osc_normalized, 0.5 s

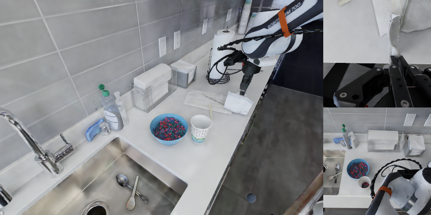R 495 -152 145, -1 -1 -100, 36 -93 0, 8. Camera 156 507 584, 67 -39 -63, -53 -85 -4

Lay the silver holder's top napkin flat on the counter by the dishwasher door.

[-0.145, 0.384, -0.118, 0.000, 0.000, 0.000, 0.99]
